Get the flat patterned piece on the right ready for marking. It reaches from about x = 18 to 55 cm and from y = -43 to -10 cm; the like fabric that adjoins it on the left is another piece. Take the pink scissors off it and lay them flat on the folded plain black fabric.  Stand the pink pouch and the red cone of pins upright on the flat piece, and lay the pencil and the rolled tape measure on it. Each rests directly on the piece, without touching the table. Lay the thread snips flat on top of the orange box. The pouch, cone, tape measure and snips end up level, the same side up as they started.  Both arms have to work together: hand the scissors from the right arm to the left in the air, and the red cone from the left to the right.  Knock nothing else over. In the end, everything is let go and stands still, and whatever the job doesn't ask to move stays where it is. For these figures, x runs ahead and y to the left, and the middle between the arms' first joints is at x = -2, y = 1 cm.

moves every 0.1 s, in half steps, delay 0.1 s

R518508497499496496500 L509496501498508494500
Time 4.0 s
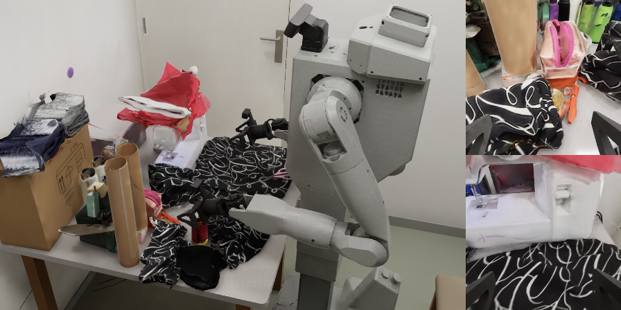C534 R499791715412536532534500594089e647781655 L456794603415538536539499592089e605780546

R537518490497490493500 L517496500495516487500
R562530488497484488500 L528488500491526482500
R580538485498480484500 L530484494485530480500
R585540481497480482500 L532484494484530481500
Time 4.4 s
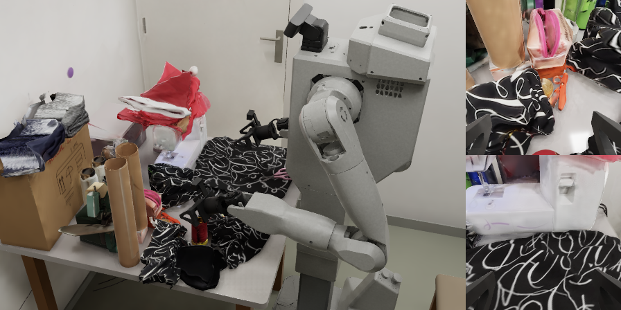C534 R508794713412541523525500597089e655777658 L461793604427551546552499585089e601780538

R585538481498480484500 L531486496484530483500
R584538479498478484500 L529486497487528484500
R587540480498478484500 L526486496485526484500
R587538480498478484500 L518486497487520490500
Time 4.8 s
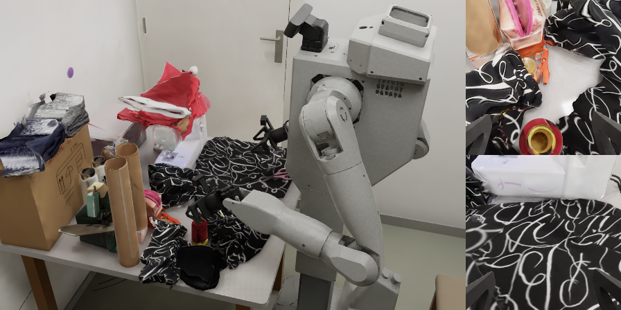C534 R524801710414550510511500599089e671767665 L468792603444565552567499574089e592777523

R587538480500478483500 L513488501491516493500e449480438
R587538480500478483500 L511492500493514494500e457480446
R589538479500478483500e554442511 L509494496491512495500
R582536480500480483500e545448499 L510494498491510495500
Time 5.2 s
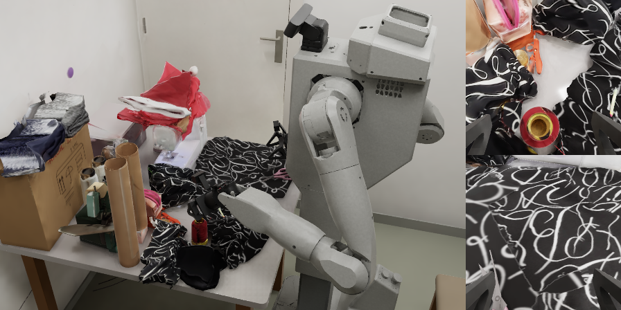C534 R540808707419559496495500600089e683756671 L469790601451570552574501568089e583773511

R577534482500484485500 L514494503495512493500
R564528483501486487500 L514494498493514494500e417438402
R557526486502486488500e522470491 L509494494490514496500e417436411
R548522491501488491500e506492457 L510492498490514496500e416436420
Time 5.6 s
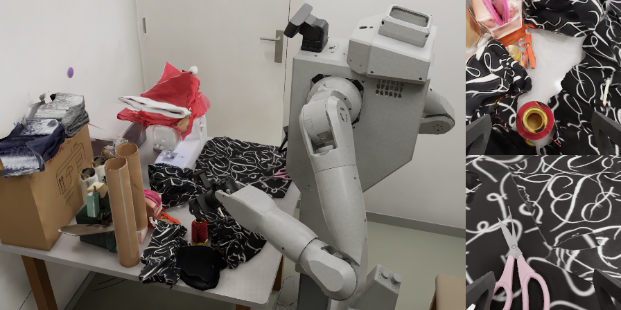C534 R553812704426566488483499599089e689748670 L472789602457573553577500563089e572765498

R544522491499492492500 L513492501491514495500e419436431
R540520488499494492500 L512492497490514496500e418432436
R541518490501492491500e484512416 L512492497490516496500
R543518494501494493500e482512417 L512490497490516496500
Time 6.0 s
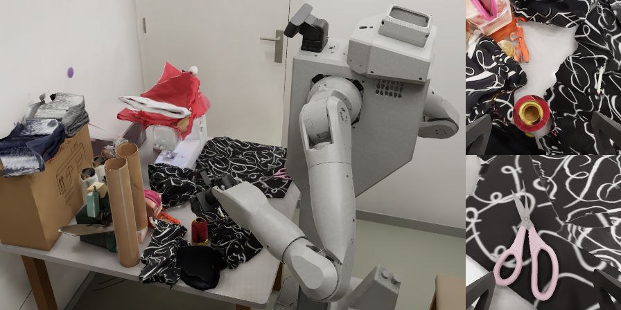C534 R561816703431570483475499597089e689748660 L474788602465578552583500556089e558754487

R539520489500494494500 L512490497490514496500e419428455
R522512491 L510496498492510497500e444448469
R509504501e493504483 L499496496496506500500e470472484
R504502500e493504483 L497498499
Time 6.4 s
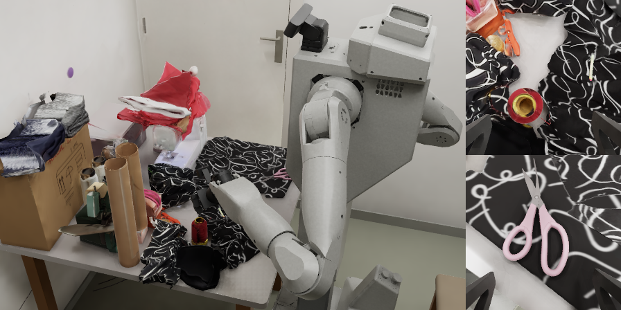C534 R565818702433572481472499596089e687749651 L476787601470581550586501550089e548746481

hold
hold
hold
hold
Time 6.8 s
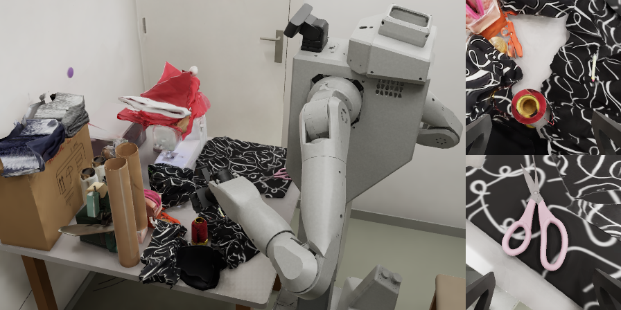C534 R566818702433572482474500596089e685750650 L476787602470581550586501550089e547745481

R487518490
R475534480
R460538475e455542462
R456530481e446548457
R454518482
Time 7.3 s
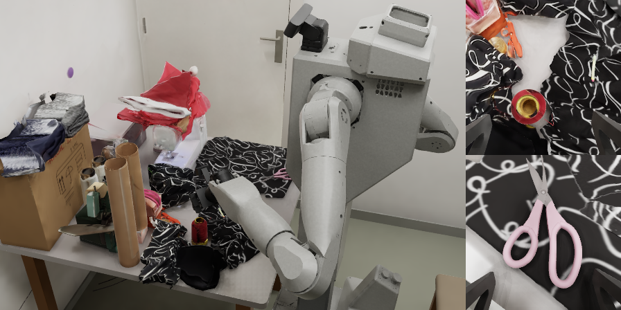C534 R560825698434573482473499596089e681755648 L476787602470581550586501550089e547745481

R462512487
R478510498
R487512499e479516485
R494506500e484510483
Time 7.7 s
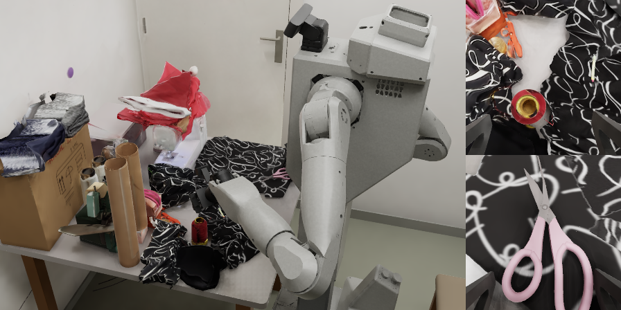C534 R555827697434572482472499596089e676760644 L476787602470581550586501550089e547745481

R495502498
hold
hold
hold
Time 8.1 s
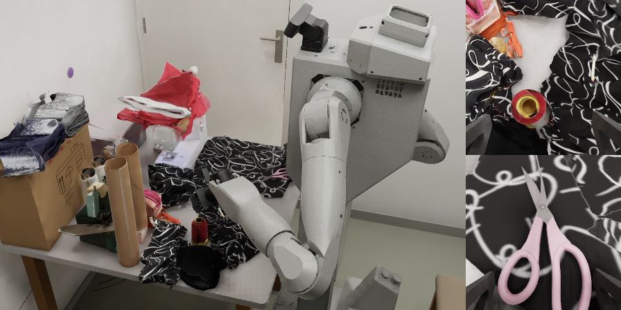C534 R554827696433572482473500596089e674761643 L476787602470581550586501550089e547745481

R500502500500500500460 L508498510501506502466
R502502499500500500460 L517498517503512501466
R501502502500502500460 L527498524503520501479e443442476
R501502502500502500460 L526494526502526506500e425430474
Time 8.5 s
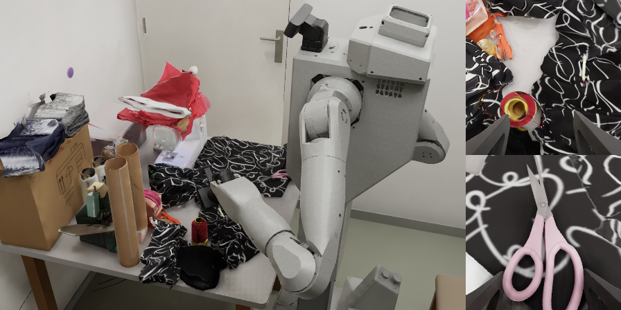C534 R554827696433572480472500596070e674760643 L480788605474580554589498545052e544741480

R506476504500500500460 L527492530502530506500e423432479
R510452504500500500460e508488488 L524490527502530506500
R491430493500486500490e506500515 L517488526503526507500
R467424477500470500490 L520490529502522506500
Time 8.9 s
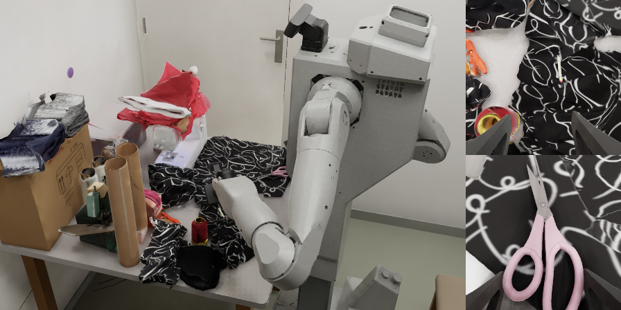C534 R555821697434573481471500596070e674761646 L486787611484578560597500526053e533733477

R447436459499458503490 L525494529503522503500e466490507
R432442460502454506490e475542592 L523492530506524504500e464490508
R433452447501452504490e462544593 L516488528504524505500
R431452441499454503490 L515490526502522506500
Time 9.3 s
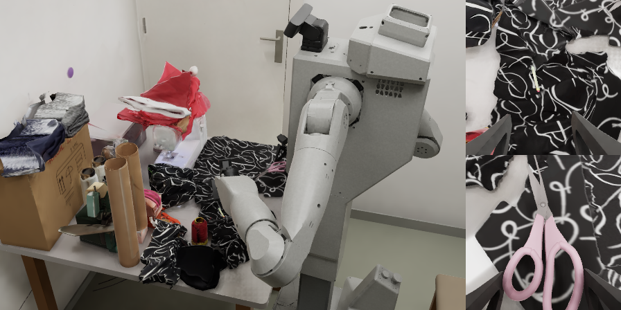C534 R544811688443573462445500583070e672766660 L495787617496577564600498508053e528733479

R439454440499456503490 L519490531506522504500
R444456451503458503490 L524496533505524502500
R451460453503462503490 L525498531505524502500
R453462452501464502490 L518492534506524504500e474516521
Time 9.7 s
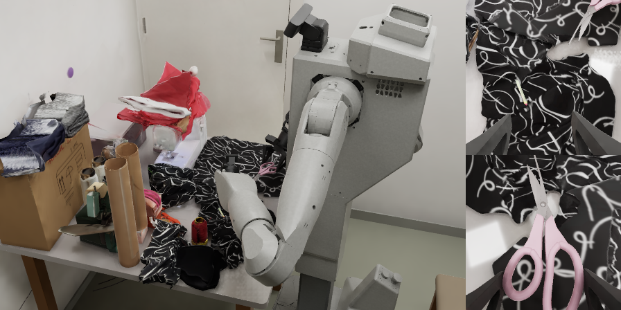C534 R534804676456572447423501564070e661773676 L500786623507575566600499491053e525736482

R457466457501468502490 L522492534505524502500
R458468454501468502490 L520492535505524502500
R459472452501472502490e433520568 L520492535505524502500
R459474445501474502490e430516567 L522494534505524502500
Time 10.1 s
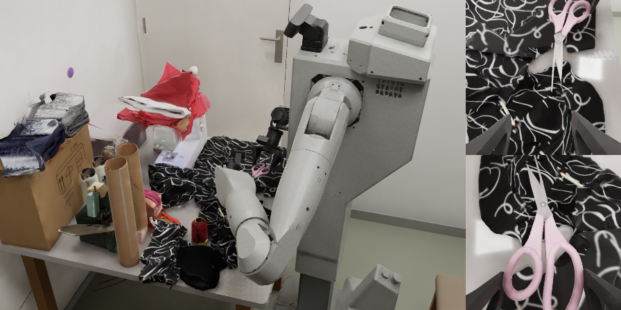C534 R525799665468572439411500546070e649778688 L507786629519572566596499473053e521740486

R466478453501480502490 L518496529505518502500
R469482456501488502490 L510496524505514502500
R484490472 L503498512503508501500
R498494484e493500509 L495500504
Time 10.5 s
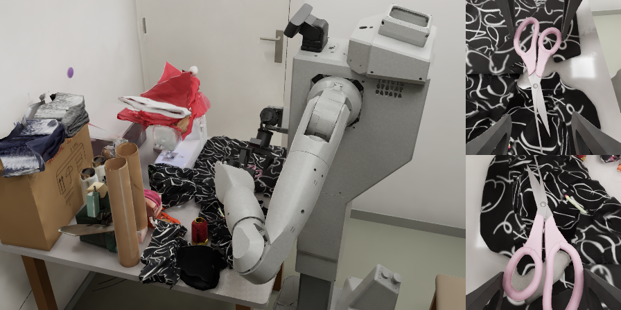C534 R519796657472573437408498538070e640781695 L511785633526570566593500463053e519743490

R506496493e501496513 L494500500
R506498500 L496502500
R505496496 L496502501
R504496494 L496502500
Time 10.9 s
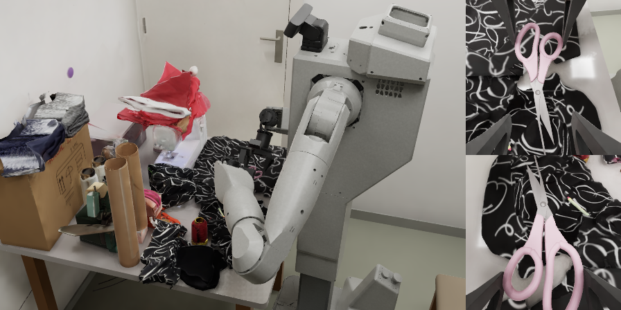C534 R519797658473573437408499538070e639781696 L510785633526570566593500463053e518743491

R504496494
R503498497
hold
L506514519
L513528538
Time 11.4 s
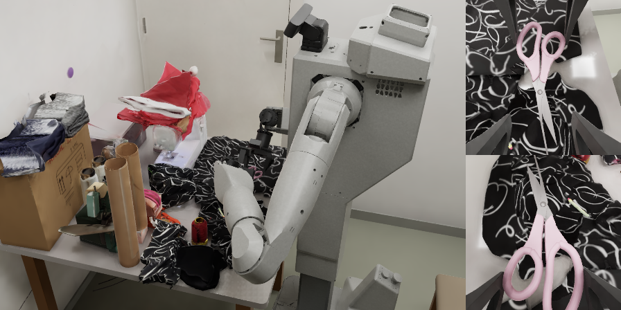C534 R519796658473573437407499538070e639781696 L510786633525571566593501463053e518746492

L520536550
L519536553502502499500
L511532539
L506526530
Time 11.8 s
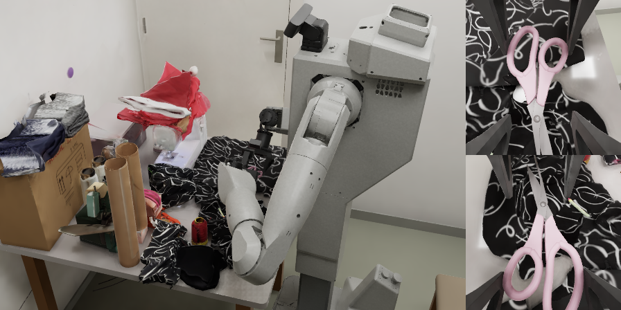C534 R519796658473573437407499538070e639781696 L514794643527571565592500461053e519753499

L506518519
L501516513
L500508506
hold
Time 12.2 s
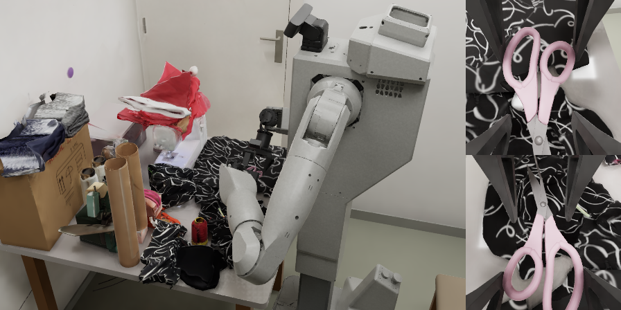C534 R519796657473573437407499538070e639781696 L514797645527571565592500462053e519756502

hold
hold
L500500500500500500460
L500500500500500500460
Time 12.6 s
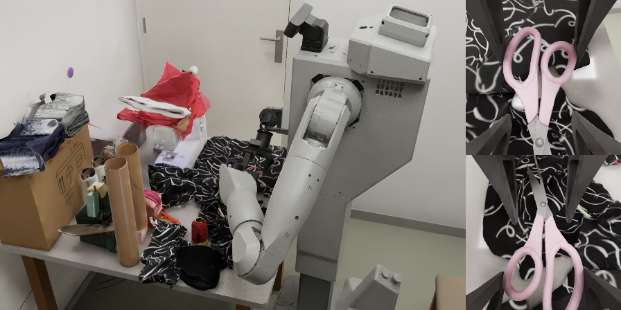C534 R519796657473573437407499538070e639781696 L514797645527571565592500462040e519757502

L500500500500500500460
L500500500500500500477
L500500500499500498477
L500500500499500498477
